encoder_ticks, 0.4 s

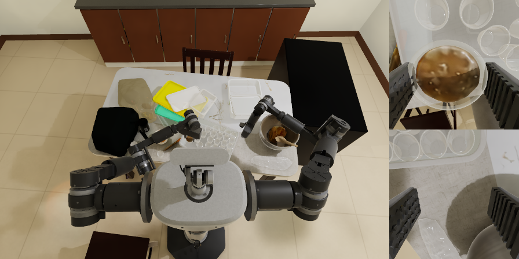R joints -34 53 24 -90 64 87 -13, 492 -318 151, 4 7 -100, 87 -49 0, 57. L joints -121 -106 153 -77 -21 104 -45, 471 36 125, -1 0 -100, -38 -92 0, 53. Camera -179 15 1399, 49 -1 -87, -2 -100 0
1659,2652,2323,1020,2780,3042,1896,57,676,847,3789,1177,1807,3226,1538,53

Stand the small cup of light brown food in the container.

1659,2652,2323,1020,2780,3042,1896,57,683,846,3791,1202,1814,3204,1542,50
